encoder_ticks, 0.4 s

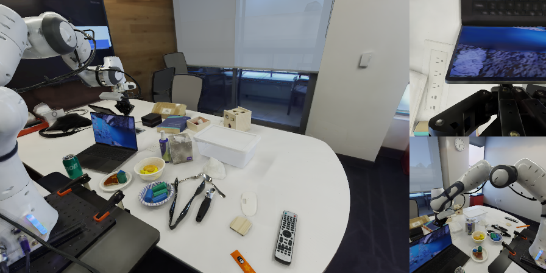R joints 33 53 -5 -76 4 132 16, 656 371 207, 4 2 -100, -18 98 1, 0. Camera -60 -619 642, 75 47 -46, 51 -86 -4
2425,2652,1992,1183,2093,3547,2231,0

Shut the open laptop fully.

2482,2501,1993,831,2095,3716,2275,0
